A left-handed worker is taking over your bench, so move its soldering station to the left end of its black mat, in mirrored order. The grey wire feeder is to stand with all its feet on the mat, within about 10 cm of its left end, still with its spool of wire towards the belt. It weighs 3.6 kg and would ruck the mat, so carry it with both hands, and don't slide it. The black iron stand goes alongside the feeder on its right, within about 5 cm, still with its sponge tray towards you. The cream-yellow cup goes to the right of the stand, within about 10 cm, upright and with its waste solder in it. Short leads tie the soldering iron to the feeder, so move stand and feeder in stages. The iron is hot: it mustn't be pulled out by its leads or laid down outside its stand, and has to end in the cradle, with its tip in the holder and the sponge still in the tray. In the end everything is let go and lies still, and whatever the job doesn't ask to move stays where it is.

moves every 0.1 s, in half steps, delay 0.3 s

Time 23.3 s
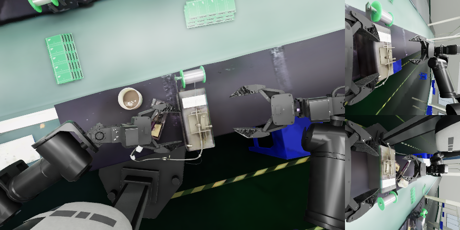C591 R538633249415551487484498599093e567576183 L510638239592540506506500400092e382611185

R492506492 L498506498
L498506500
L498504500
hold
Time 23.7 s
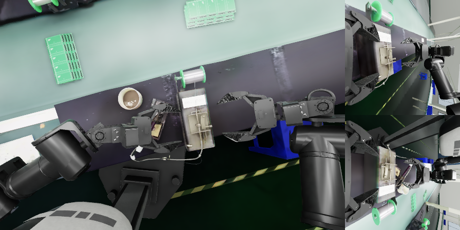C591 R532638245416551483480499598093e567576183 L509638239591540506506501400092e380610187

hold
hold
hold
R486508495 L516508505498494500500
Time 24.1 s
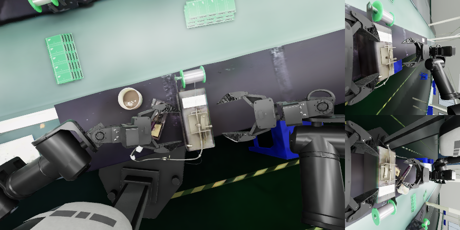C591 R532638245416551483480500598093e568576182 L509639239591541506506500400092e381611187

R469516492 L533514510498486500500
R459522486 L546520507498482500500
R457526486 L550522503498482500500
R469518490e506492498 L536516500498490498500e522500507
R480510493e506488504 L522510497e503498522
R494504496498500500460 L506506504502500502460
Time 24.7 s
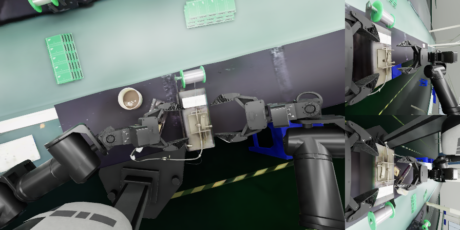C591 R526641244416552484480499598093e568576181 L516642242590541515517500401092e386611185

R496500500500500500460 L502500500500500502460
R500498502500500500460 L502498500500500500460
R500500500500500500460 L502498500500500498460
R500500500500500500460 L502500498500500498460
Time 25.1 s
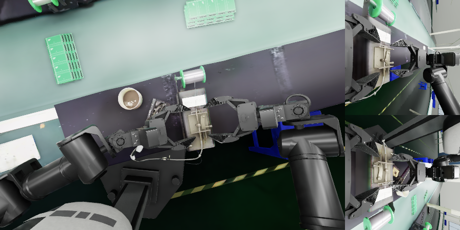C591 R523643243416551483480500598080e568575180 L519644242590541518520499402079e388611187

R500500500500500500460 L502498500500500500460
R500500500500500500460 L502498500500500500460
hold
hold
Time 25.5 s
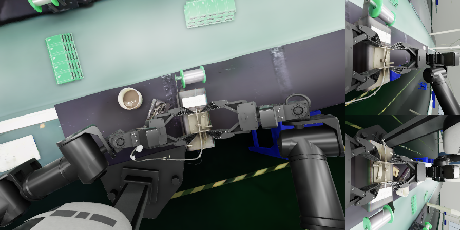C591 R523643243416551483480500598064e568575180 L519644242590541518520499402064e388611187

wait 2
R500490508502500502490 L504484504502500496490
R499478514504500504490 L509468510504500492490
R499466518504502506490 L509452512503502490490
R499456520504502506490 L509438514503502490490e489496527
R497446522506502504490 L509428516505500490490e488494533
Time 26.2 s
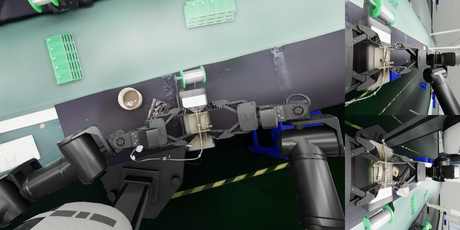C591 R523643243416551483480500598064e568575180 L519644242590541518520499402064e388611187

R500500500500500500490 L500500500500500500490
R500500500500500500490 L500500500500500500490
R500496500
hold
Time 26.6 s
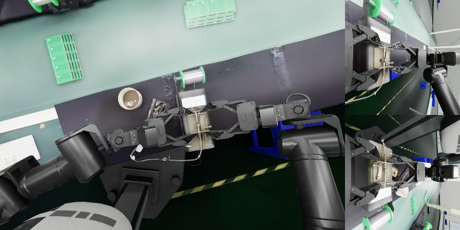C591 R522643242416550482481502598064e569574180 L519643241590541516519498402064e387611189

hold
hold
R500494502 L502490506502500498490
R498490506504500502490 L505480510504500494490
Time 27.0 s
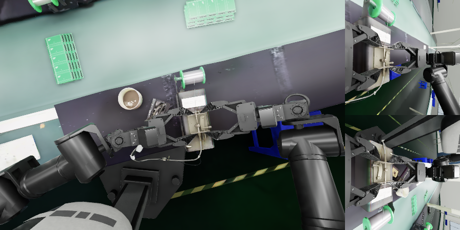C591 R522643242416551482481502598064e569574180 L519643241590541516518498402064e387611189

R498488508 L507472510506500492490
R499484510 L509464514506500492490e491496521
R499480512 L509458514506500492490e489494527
R499476512506500504490 L511452515506500492490
R501472514506500504490 L511448515508500492490
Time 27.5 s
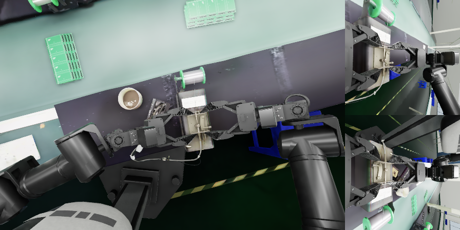C591 R522643242416551482481503598064e569574180 L519643241590540516518498402064e387611189

R501468514506500504490e512478505 L511446515508500492490
R499460516506500504490e516472503 L509438518508500492490
R497454518506500504490 L507434518508500492490e492494529
R495448518506500504490 L505428520506500492490e490492533
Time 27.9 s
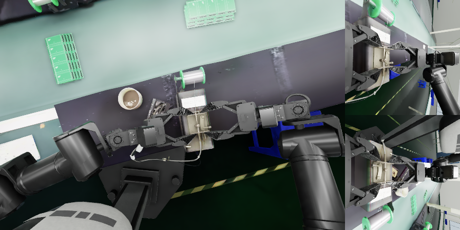C591 R522642242415550482481503598064e570573180 L518642241590540515518497402064e385610192

R493444520506502502490 L503424520508502492490
R491440523504502502490 L501420522506502492490
R489438523502502502490 L499418524502502492490
R485434527500502502490 L496418528501502490490
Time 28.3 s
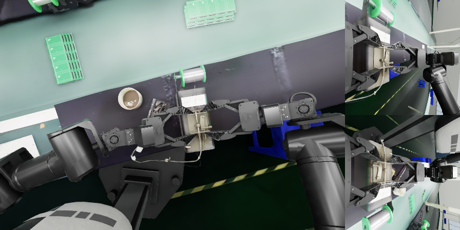C591 R521636243415550483482503598064e572569179 L518637242590540514517497402064e384609195

R482430531500502502490 L494414530501502490490e492488536
R478430531500502502490 L488414533499504490490e490486543
R474430533500502502490 L484414533500504492490
R470428532498502502490 L480416533500504492490
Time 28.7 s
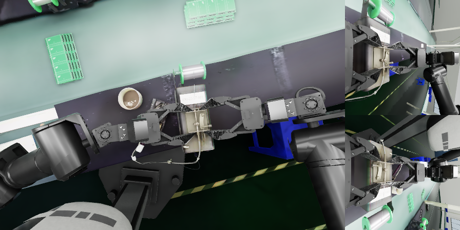C591 R519628245415550482484508598064e575563179 L516629244591540511515493401064e383608199

R466428530498502502490 L478416531499504490490
R461432526500502502490 L473420527499504490490
R457432524500502504490 L469422526500504492490
R451434523502502504490 L463426524502504492490e474482529
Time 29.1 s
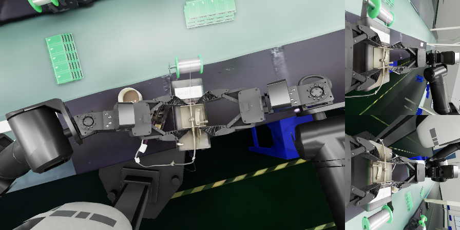C591 R514620248415550481487514598064e576560180 L510620248591540506512487402064e381606205

R447434521502500504490 L459426522504504492490e467482526
R441436517502500504490 L453430519504502492490
R437438513 L449432517504502494490
R432444510504500504490 L445438513504502494490
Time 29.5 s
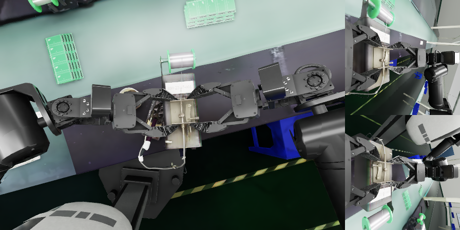C591 R506612251415550481490520598064e576557181 L503612250592540501509481402064e377604209

R430446508504500504490 L443442511506502494490
R426448504504498506490 L438446509506502494490
R424452502504498506490 L436450505506502494490
R422458498504498506490 L434456502506500494490
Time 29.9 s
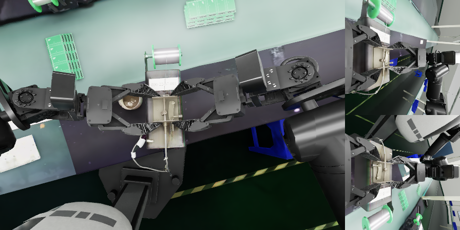C591 R495605252415550482492522597064e576557183 L491606252592540498507479402064e369601210

R422460494506498506490 L432460500506500494490
R420466494506498504490 L432466500506500494490
R422468494506496504490e478532529 L432470500506500494490
R421472492506496506490e474538529 L432474498508500496490
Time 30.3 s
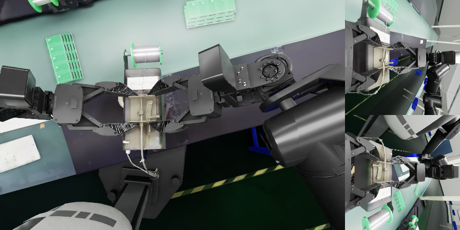C591 R481601251415550482493523597064e574560187 L477602251592540496506478403064e359598206

R421472490506496506490 L432476496508500496490e451482453
R423476488504496506490 L436480494506500496490e457482448
R425480488504496506490 L438484493506500496490
R427484486504496506490 L439488491506500496490
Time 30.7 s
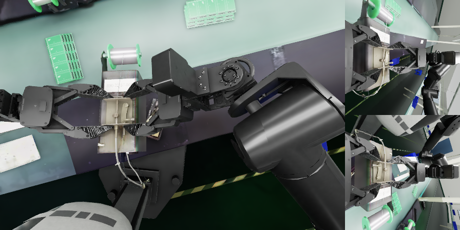C591 R467600250415550483493522597064e570566192 L463601249592539496505478403064e347594199

R429484486506494506490 L441490491506498496490
R433488486506494506490 L445494491506498496490
R433492486506494506490 L445498491506498496490
R435496484506494506490 L449502489506498498490
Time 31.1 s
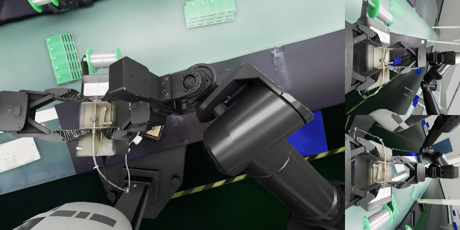C591 R453601247415550482493523597064e565571197 L450602246592539496505478403064e338589188

R437498483506494506490 L449504489506498498490
R439500483506492506490e459536516 L453508489508496496490
R439502483506492506490e459536516 L455510488508496496490e502492432
R441506481504490508490 L457514488506494496490
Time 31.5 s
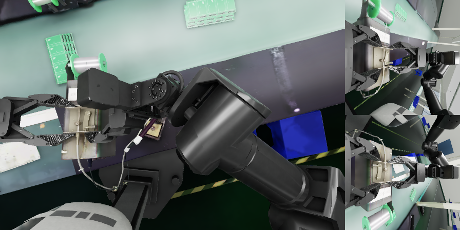C591 R442605244415550481491522597064e559577202 L438605243592539498507479403064e333584176

R443508483506490508490 L459516488508494496490
R443510483506490508490 L459518488510494497490
R445510481506490508490 L461518488510494497490
R447512481508490508490 L465518488510494497490
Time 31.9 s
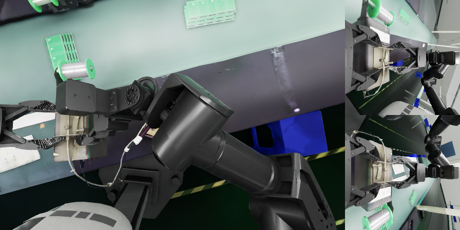C591 R433610241416551479488520597064e552583204 L429611240592539502511481402064e332582163

R449510481508490508490 L467518490510492497490
R451510479511488509490 L467518488512492497490
R451510477511488509490 L467516488514492497490
R453508475513490509490 L471514488514492497490
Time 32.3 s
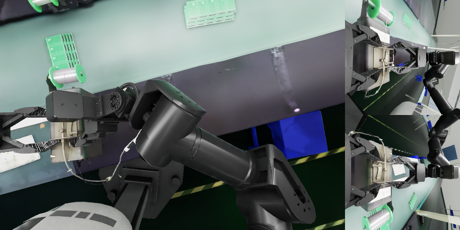C591 R424618238417551477483516597064e547587206 L420618237592539508515484402064e335579151

R455506474513490509490e475522491 L473514487514492499490
R457504474513490509490e477522491 L475512487516492499490
R458504472513490511490 L477510487516494499490
R463502474511492511490 L481508491516494499490
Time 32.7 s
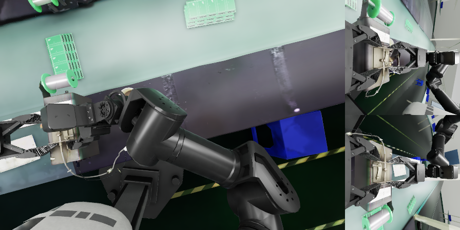C591 R417625235418551476478510597064e543590205 L414625233591539515521490403064e339578141

R467500478511492509490 L484506493516494499490
R471500482509494510490 L490504499514496499490
R475500485506494508490 L494504502512496497490
R479500489506496508490 L498504506510498497490
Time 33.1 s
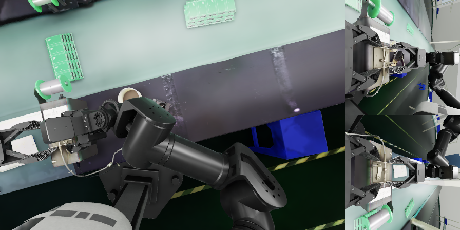C591 R412630231417551476473503596064e540593203 L409631229589540522525497403064e344577134

R481498491504496508490 L499502510510498497490
R484498495504496508490 L501500514508498498490e514516503
R484496497504496508490 L503498516508498498490
R486494499502498508490 L503496516508498498490
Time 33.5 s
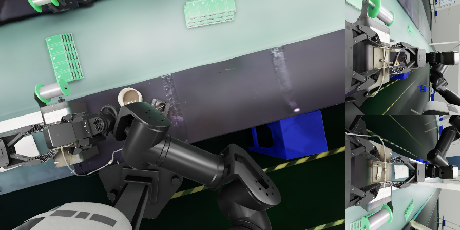C591 R410635228417551476472500596064e538594202 L407636227588540524527500404064e347577132

R486494499502498506490 L503496516508500496490
R486494499502498506490 L503496516508500496490
R488496501504498506490 L503496518510500497490
R494502496502498504490 L503500510506500500490
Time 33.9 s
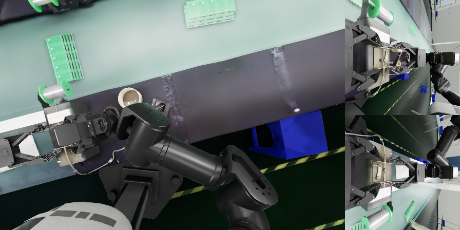C591 R410639228417551476472500596064e538595201 L406641226588540525527500404064e348579132

R500508496502498500490 L502504504504498502490
R498506496 L500502504
R496502496e496506492 L500500506
R496502496e496506492 L500498506
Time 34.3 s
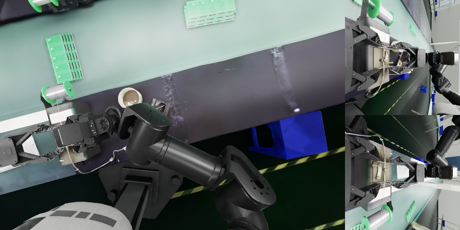C591 R410642228417551476471499596064e537596200 L407643226588540525527500404064e349581133

R496502498 L500498506
R496502498 L500500506
R496502496 L500500506
R496502496 L498498506
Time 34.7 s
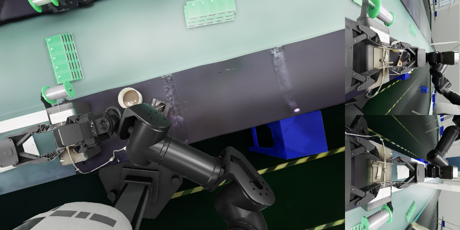C591 R410642228417551476471499596064e537596200 L407643226588540525527501404064e349581133

R496502496 L500498506
R496502496500500500529 L500500506502500502529
R496502496500500500529 L500500506502500502529
R496502498500500500526 L500498506502500500526
R498498502502500500514 L500500500500500500513
hold
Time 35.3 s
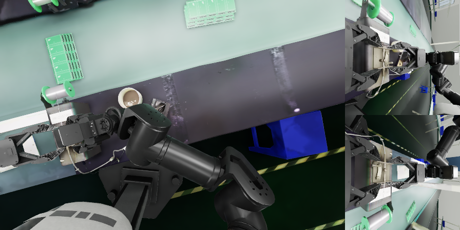C591 R410642227417551475471499596071e537596200 L407643227588540526527502404072e349581133

hold
hold
hold
R518486507 L486492495
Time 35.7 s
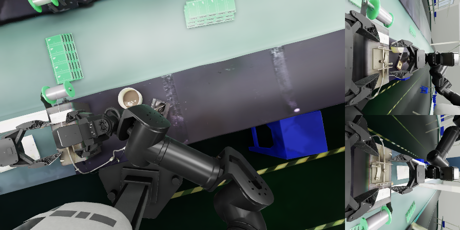C591 R409642227417551476471499596092e538596200 L407643227588540526527502404092e349580133

R535472510 L471482492
R567454522500502500500 L455464486
R588442527500504500500 L447452481500502504500
R610460536502516492500 L451442477499510514500
R620480536501524488500 L461436474497516520500
R626494529499528488500e580452430 L467430474497520522500
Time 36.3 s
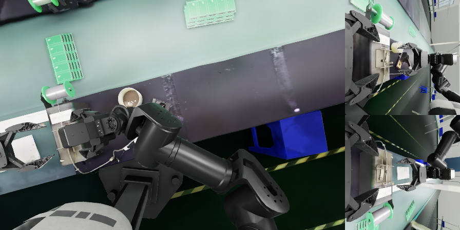C591 R419636229417551475471500596092e545592198 L401638225588540525527502404092e347576131

R628498529499528488500e572448426 L469432474497520522500
R628500527499528488500 L475446481499514518500
R628500529499528486500 L483460487499510514500
R628502527499528486500 L492480492498506506500
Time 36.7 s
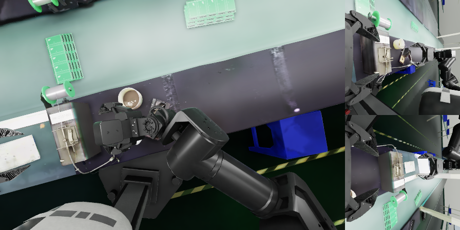C591 R443632236419557489487501599092e561582189 L393625220584552515516502401092e341565128

R626502527501528486500 L498492498e504504498
R628502527499528486500 Le506508498
R628502525499528486500
R613536524499524486500
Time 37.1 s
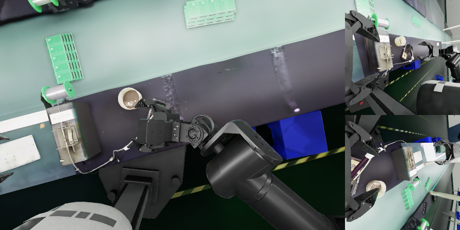C591 R468632242423564505508501600092e573566178 L390619217581558509509502400092e339560128

R595568517497520488500
R548598503498512494500
R514614495
R489592491e473586487
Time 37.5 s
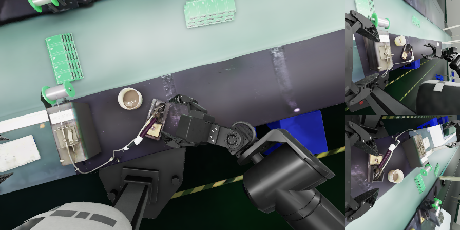C591 R492636248432570519526499597092e579552172 L390619217581558509509502400092e340561128

R494564494e477564487
R498528502
R500508500
hold
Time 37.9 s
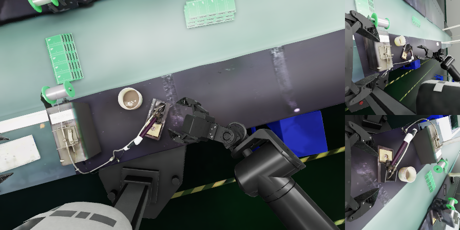C591 R495655248434572520529499596092e576562170 L390619217581558509509502400092e340561128

hold
R490510505
R480522509500498500500
R467536512
R459544514
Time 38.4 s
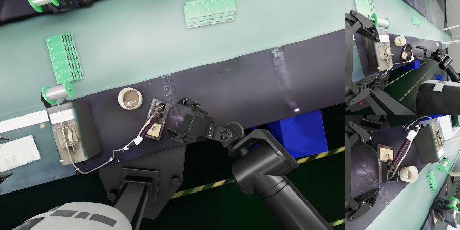C591 R495657248434572521530500596092e574566170 L390619217581558509509502400092e340561128

R458540510
R466534508
R480522505
R488512503
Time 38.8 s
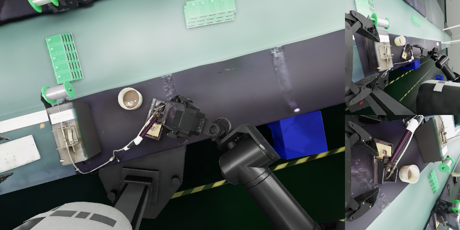C591 R489665251434572520529499596092e570575171 L390619217581558509509502400092e340561128

R496506502498500500460
R498502500498500500460
R500500500500500500460
R500500500500500500460
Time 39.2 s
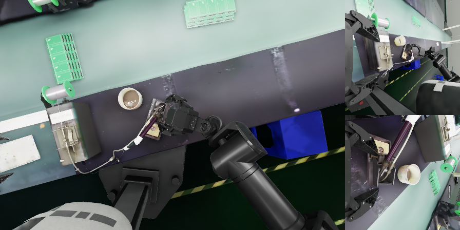C591 R485668252434572520529500596090e567579173 L390619217581558509509502400092e340561128

R500500500500500500460
R500500500500500500460
hold
hold
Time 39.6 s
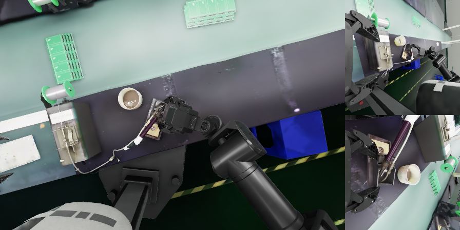C591 R485669251433572520529500596079e566580173 L390619217581558509509502400092e340561128

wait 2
R500492500
R500484500
R498468500
R496456504
R496436504
R496424504
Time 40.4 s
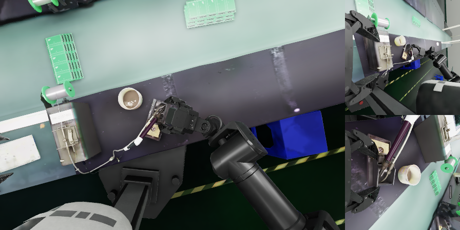C591 R485667251434573519529501596079e567578173 L390619217581558509509502400092e340561128

R476420505504494502490
R458424506504488502490
R428446504502478504490
R410468507502472504490
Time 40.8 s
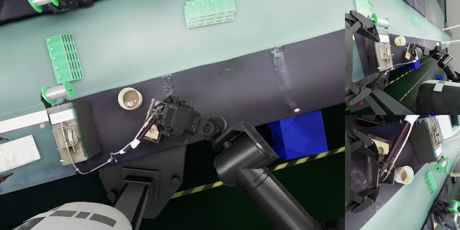C591 R485656251434573519529501596079e570574173 L390619217581558509509502400092e340561128

R398484504502470504490
R400488505502470502490
R398490504502470502490e435554562
R398490504502470502490e429550564
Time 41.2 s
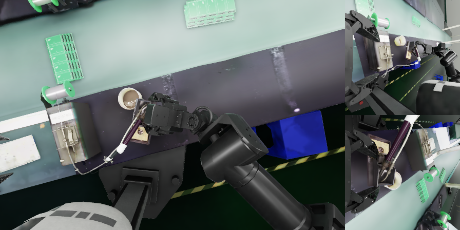C591 R471649251432572509514501599079e566578180 L390619217581558509509502400092e340561128

R398492502500470502490
R400492503500470502490
R408502505502470502490
R416512503502468502490
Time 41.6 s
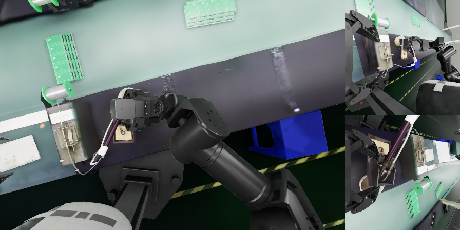C591 R452648251431572494493501600079e554588192 L390619217581558509509502400092e340561128

R444544501500482500490
R464568502
R488574499
R492562494
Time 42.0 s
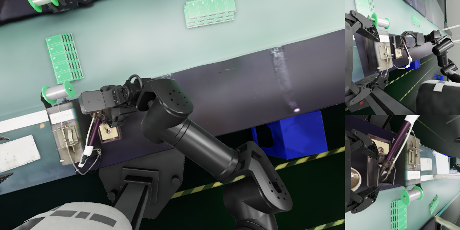C591 R434651251433572481473499596079e541592204 L390619217581558509509502400092e340561128

R496544498e477516491
R496532496e481514491
R494516498
R496508502
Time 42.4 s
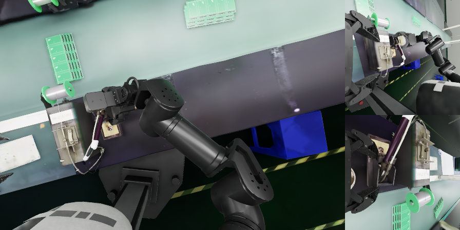C591 R432665252434573481472500596079e535595205 L390619217581558509509502400092e340561128

R496500502
R494498500
R494496500
R494496500
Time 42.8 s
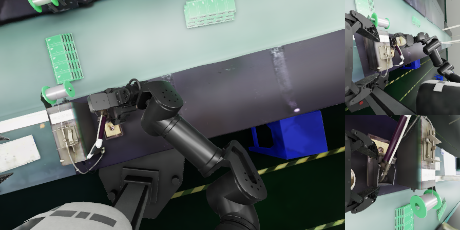C591 R432669251434572480472500596079e533596204 L390619217581558509509502400092e340561128

R496496500
R494496500
R496496500
R496498500
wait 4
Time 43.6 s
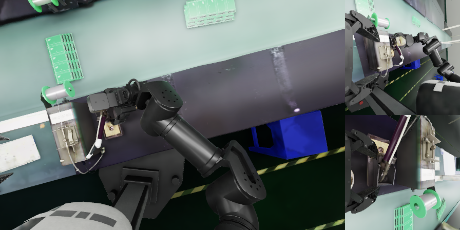C591 R431668251433572481472500596079e532596204 L390619217581558509509502400092e340561128

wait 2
R500498500500500500514
R500498500500500500514
R500500500500500500513
R504504500500500498507
R504504500
R502504500
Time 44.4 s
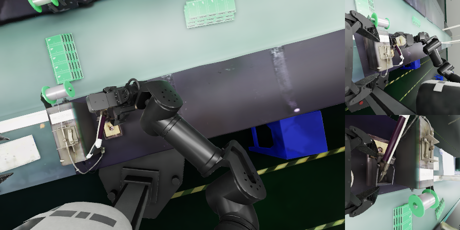C591 R431668251433572481472500596087e532596204 L390619217581558509509502400092e340561128

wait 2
R512488503
R524476507
R543454516
R553440519
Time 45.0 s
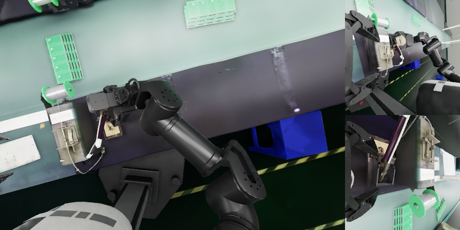C591 R431668251434572480471500596092e533596204 L390619217581558509509502400092e340561128

R553428523
R547422519
R541420518
R539420516
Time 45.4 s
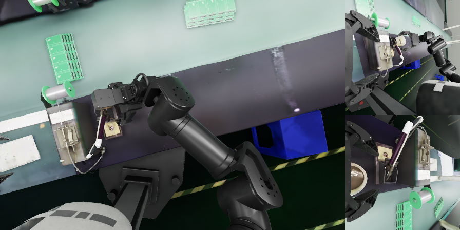C591 R440659253434572480471501596092e539593204 L390619217581558509509502400092e340561128

R529438512
R521454511e512492497
R510478503e502502496
R504492504
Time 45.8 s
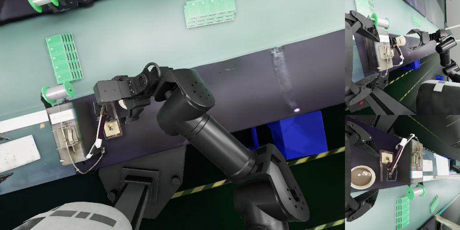C591 R448644256434572480471500596092e547588204 L390619217581558509509502400092e340561128

hold
hold
hold
hold
